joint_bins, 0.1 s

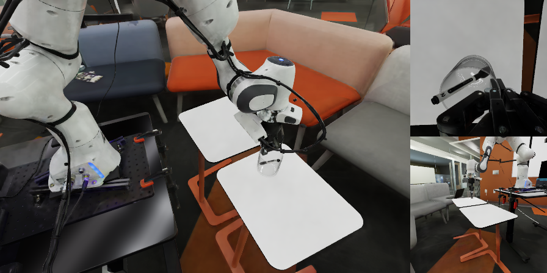R joints -21 38 8 -117 -15 155 -3, 564 -129 111, -2 -3 -100, -2 100 -3, 5. Camera 221 -552 703, 20 69 -70, 94 -34 -7

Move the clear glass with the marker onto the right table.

124 131 127 131 128 128 123 0
